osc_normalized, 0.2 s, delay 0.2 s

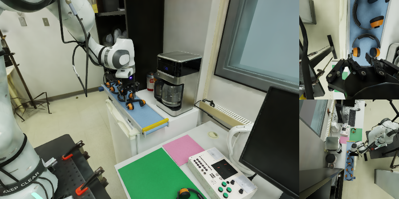R 541 148 263, 1 2 -100, 99 -16 1, 50. Camera 106 -503 697, 59 64 -50, 73 -68 -1

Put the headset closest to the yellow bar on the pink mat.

[0.000, -0.003, -0.014, 0.000, 0.000, 0.000, -0.15]
